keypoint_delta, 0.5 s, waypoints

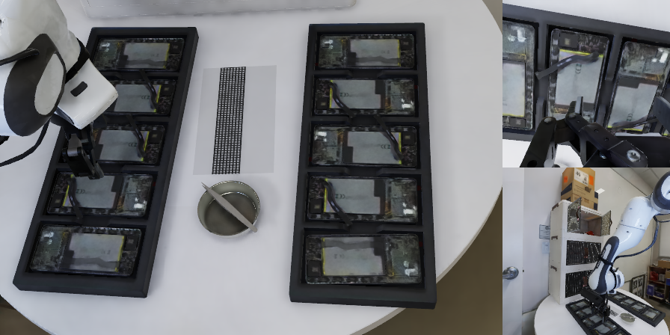R -317 810 572, 1 100 3, -4 -3 100, 82. Camera 864, -10 83 54, 99 12 0

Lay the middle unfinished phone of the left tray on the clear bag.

R507505539514496499483502486
